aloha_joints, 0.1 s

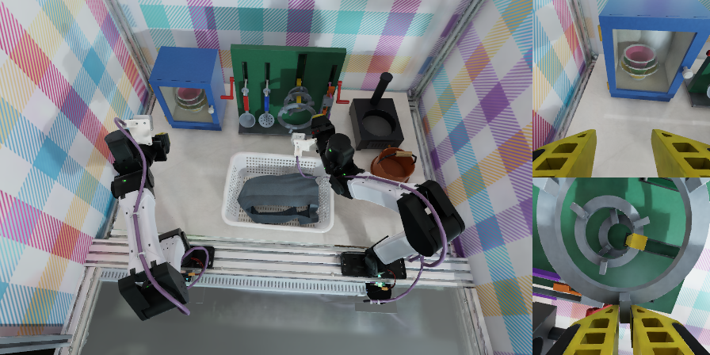R joints 35 86 40 43 21 -103, 401 -105 236, 97 22 -5, -1 26 96, 8. L joints 24 48 43 -21 17 9, 297 385 251, 90 8 -42, 9 -100 0, 43. Camera -182 30 944, 46 2 -89, 5 -100 0
[0.423, 0.841, 0.758, -0.374, 0.302, 0.155, 0.47, 0.609, 1.505, 0.691, 0.758, 0.373, -1.793, 0.09]

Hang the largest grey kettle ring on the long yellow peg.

[0.423, 0.841, 0.758, -0.374, 0.302, 0.155, 0.48, 0.600, 1.503, 0.703, 0.728, 0.354, -1.786, 0.00]
